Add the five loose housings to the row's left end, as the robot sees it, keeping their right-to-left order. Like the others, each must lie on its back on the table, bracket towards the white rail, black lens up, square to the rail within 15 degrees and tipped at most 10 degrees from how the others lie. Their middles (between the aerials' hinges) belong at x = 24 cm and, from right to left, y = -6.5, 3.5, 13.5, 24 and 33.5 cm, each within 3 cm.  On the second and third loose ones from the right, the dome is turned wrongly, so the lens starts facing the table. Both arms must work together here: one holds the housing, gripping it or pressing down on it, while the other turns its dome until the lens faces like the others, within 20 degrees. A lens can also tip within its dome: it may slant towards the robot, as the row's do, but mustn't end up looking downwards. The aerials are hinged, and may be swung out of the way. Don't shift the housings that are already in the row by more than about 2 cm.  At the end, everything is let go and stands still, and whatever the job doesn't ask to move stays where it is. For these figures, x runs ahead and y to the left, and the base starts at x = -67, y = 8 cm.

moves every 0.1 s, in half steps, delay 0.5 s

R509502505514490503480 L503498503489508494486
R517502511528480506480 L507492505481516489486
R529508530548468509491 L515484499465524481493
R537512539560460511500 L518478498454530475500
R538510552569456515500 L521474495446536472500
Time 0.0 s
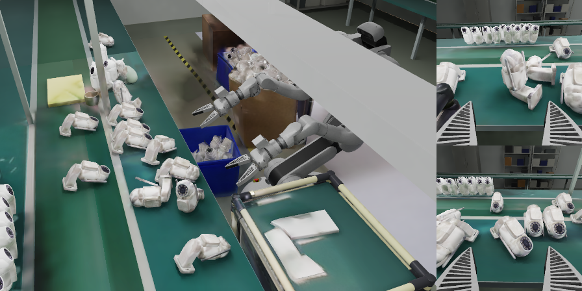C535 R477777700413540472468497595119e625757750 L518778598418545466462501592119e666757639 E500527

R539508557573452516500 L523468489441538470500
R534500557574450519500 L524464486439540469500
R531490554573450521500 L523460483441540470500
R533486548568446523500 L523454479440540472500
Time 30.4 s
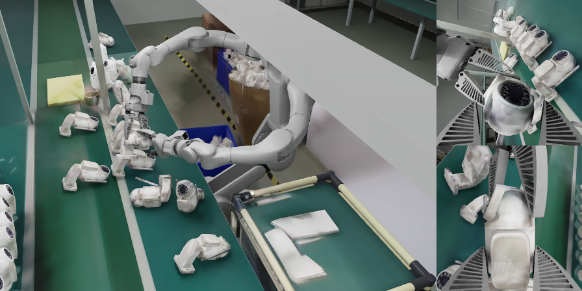C535 R410756633490583446430455445080e476685733 L424752616429529564530595491106e559702554 E500527

L500496504440528559500
L499492502453522547500
L501494503464516534500
L503494503480508518500
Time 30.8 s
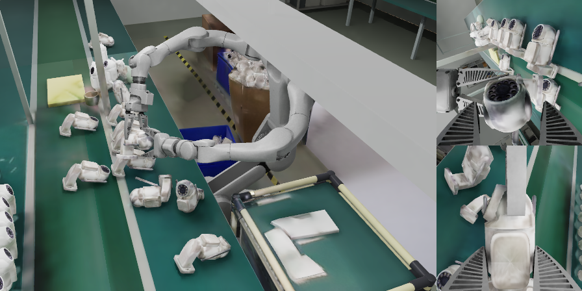C535 R410756633490583446430455445080e476685733 L423752614430530565490586450106e559701553 E500527

L505490508495504507500
L504496506
L502500501500500500495
L500500500500500500495
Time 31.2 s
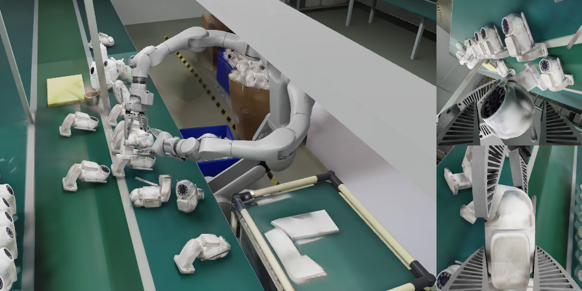C535 R410756633490583446430455445080e476685733 L422751614432530566453552428106e561701552 E500527

L500500500500500500493
L500500500500500500493
L498500499500500500493
L498500499500500500493
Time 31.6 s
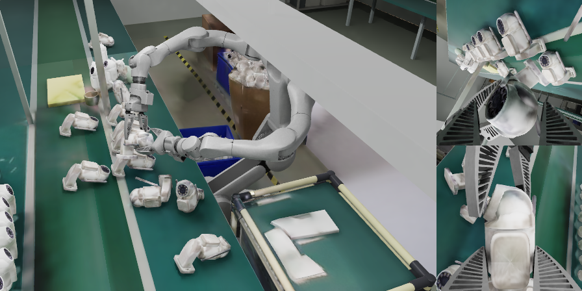C535 R410756633490583446430455445080e476685733 L422750615432530567449546427106e562700552 E500527

L500500500500500500493
L500500500499500502493
L500500500499500502493
L501498503500500500493
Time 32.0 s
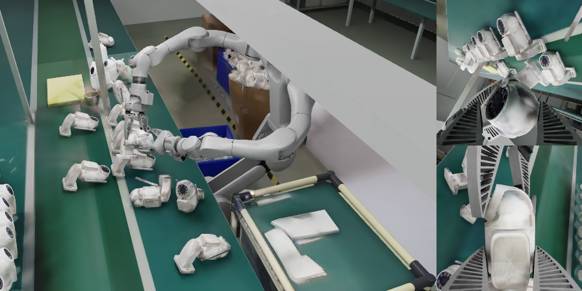C535 R410756633490583446430455445080e476685733 L422750615432530567449546427095e562700552 E500527

L501498503500500500495
L501500503500500500495
L497500497513496488507
L496500494526490475500
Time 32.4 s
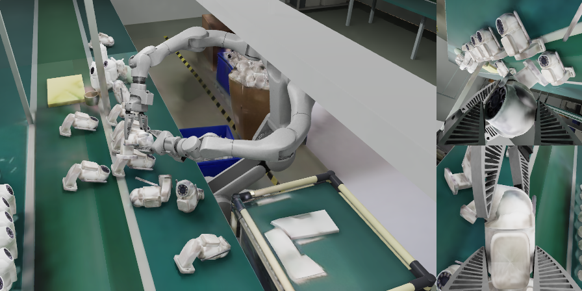C535 R410756633490583446430455445080e476685733 L422750615431530566449545427087e562700552 E500527

L493502495543480458500
L492504497556472446500
L494506498562472442500
L499508497562472442500
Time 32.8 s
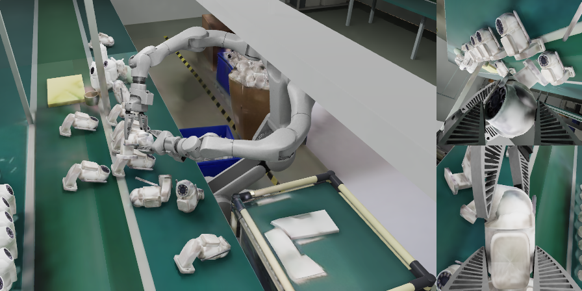C535 R410756633490583446430455445080e476685733 L422750615431530566450547427086e562700552 E500527

L501508496560472441500
L501510496560472441500
L500508496549478454500
L497512497537484464500
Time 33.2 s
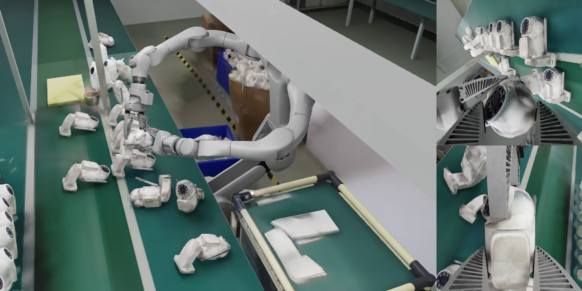C535 R410756633489583445430455445080e476685733 L422750615431529566480581444086e560701553 E500527

L496510499518492481500
L498510499505496493500
L499510497
L501508498
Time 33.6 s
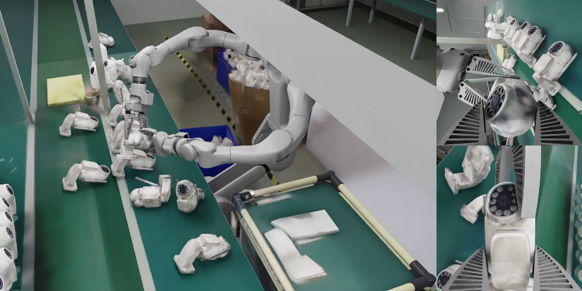C535 R410756633490583446430455445080e476685733 L424750617430528565524596484086e559704554 E500527

L501508498
L501508498
L501508498
L501508498
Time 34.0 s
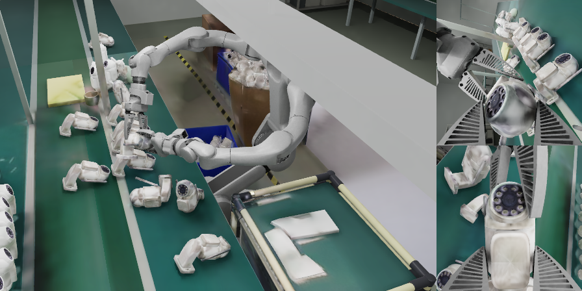C535 R410756633490583446430455445079e476685733 L424750617430528565535594497086e559705554 E500527

L501508498500500500517
L501506498500500500517
L501506498498500499511
hold
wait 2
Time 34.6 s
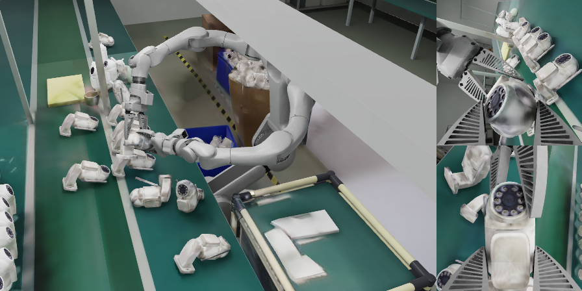C535 R410756633490583446430455445079e476685733 L424750617429528565535594497089e559705554 E500527

hold
hold
hold
L516494485
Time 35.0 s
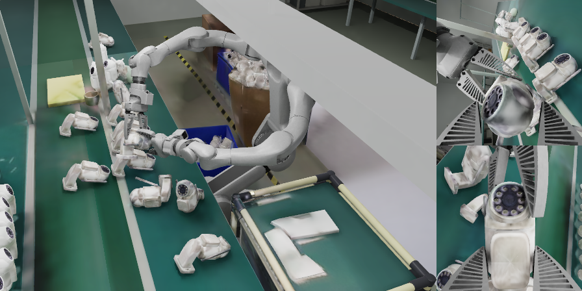C535 R410756633490583446430455445079e476685733 L424751617430529565535594497101e560705554 E500527

L532486471
L558480447507496494500
L575480430511490487500
R500514500507490511490 L559520437524474464513
R499530502513478522490 L537556452537460445513
R500552506523460536490 L527578467544452444508
R499564504530450547490 L525582473543448446500
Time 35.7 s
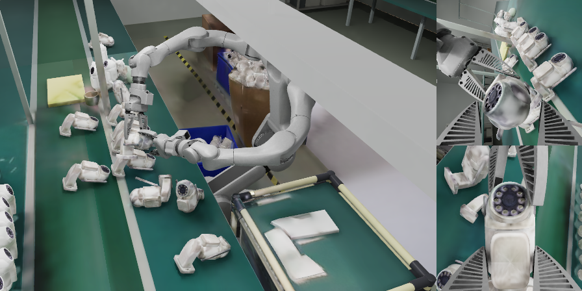C535 R410756633490583446430455445079e476685733 L428749613429529565536593497101e564704552 E500527

R504572501537442550490 L523582477542444449500
R504570500540440549490 L521574478539444451500e526510499
R504570500543438546490 L518568479534444453500e508516503
R504572500546438543490 L519576488532444452500
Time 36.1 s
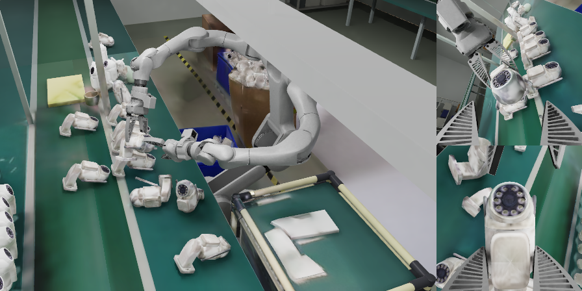C535 R409761634486585450441452435079e476684732 L438752604426535557556579525112e577700548 E500527

R501576498546444538490 L515562495526446452500
R501582498545446534490 L506548496519448454500
R496580499528468521490 L502538501512450455500
R496576499512486509490 L500534500510452457500
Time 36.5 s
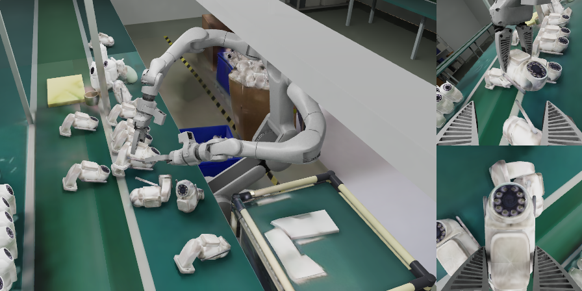C535 R407775635473590465489461409079e476683728 L441764600421548538559544567113e582700548 E500527

R488556504e503546486 L498530506505456457500
R487538506e503536492 L495530507503456456500
R491524507 L493526508501456456500e369454561
R493514508 L494524504498454454500e367374560
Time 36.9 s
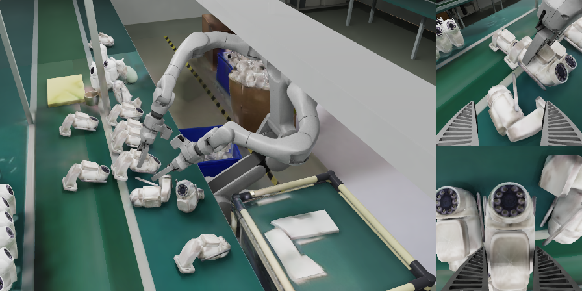C535 R405788634461590479531492405079e477684718 L442776598430569517536513592113e574704550 E500527

R492506505 L481496487495460468500e393350552
R492506505 L469472467494466481500e422370550
R491504507 L464458472495480496500
R489504507 L474470495499494502500
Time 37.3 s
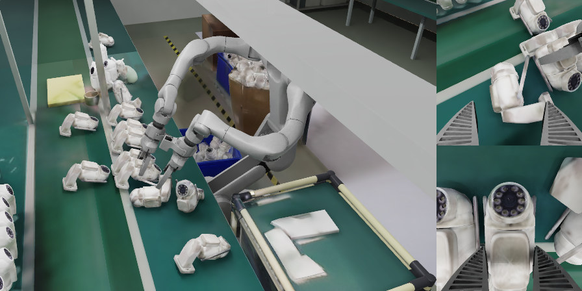C535 R405798634460590480535495406079e477691714 L442783598450586502509503600113e554708558 E500527

R490502505501502503515 L494492504
R489500507501502503515 L500500504e497484501
R489500507501502503514 L502500507e499486502
R491500507 L494492504
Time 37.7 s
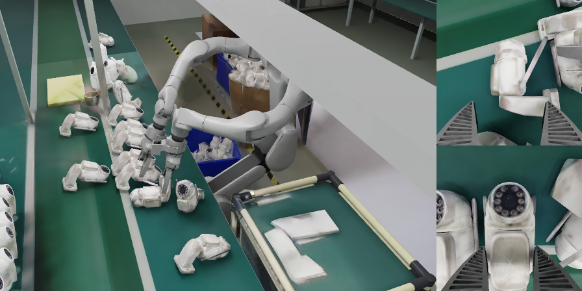C535 R405799634461590480535495406079e477692714 L441788598471595491489506599113e536690568 E500527

R493500506
R497502503 L504504500
hold
hold
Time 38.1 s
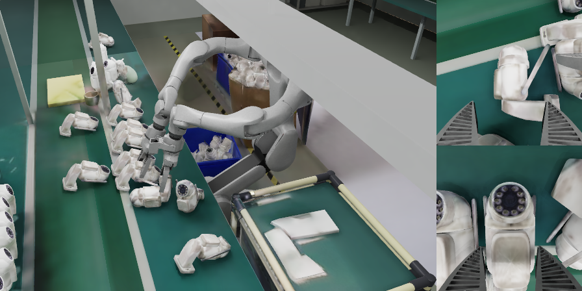C535 R405799634460590481535495406091e477692714 L440786597471595490488506599113e534686569 E500527

hold
hold
hold
hold
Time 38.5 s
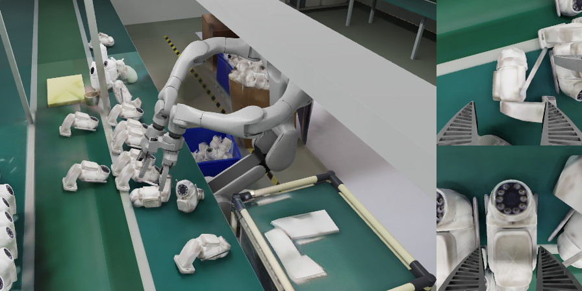C535 R404799634460589481534496406092e477692714 L439785598471595491487506599113e534686569 E500527

hold
R509478503 L491522501499498502500
R519458507 L485542501
R528420510 L480570497
R538394514 L475584497500498500500e470518536
R536382530497494503513 L479576499e472514536
R532380546496490505513 L474548495
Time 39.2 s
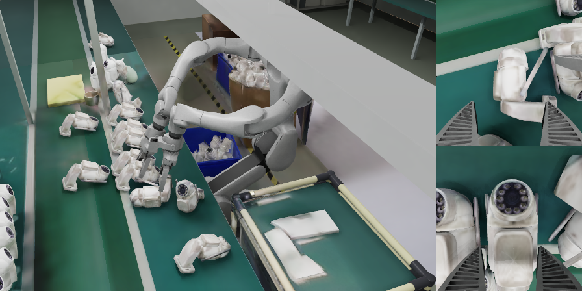C535 R404799635459590481534496406092e477691715 L439786598470595491487505599113e534686570 E500527

R526386556496490505508 L482534496
R522392557495490507500e522450597 L492530499
R518418545496492505500e519470575 L496516499
R514440531497494501500 L499506497
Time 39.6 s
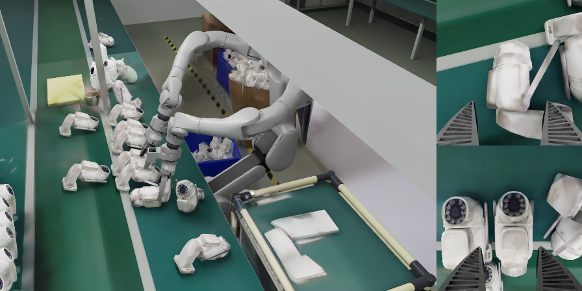C535 R412786638460590482535497407095e477682723 L436799597471595491485505599113e531690574 E500527

R508466514 L499502497498500499460
R503482503 L499502497498500499460
R504494500 L501502498498500499460
R504496500 L502502501498502499460
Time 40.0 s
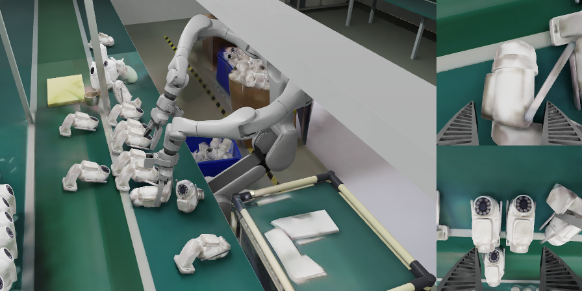C535 R417766648458588477542496409105e479670739 L432805597470595491485505599113e528691578 E500527

R503496499 L502502501498502499460
R503494499 L503502499500500500460
R503496499
hold
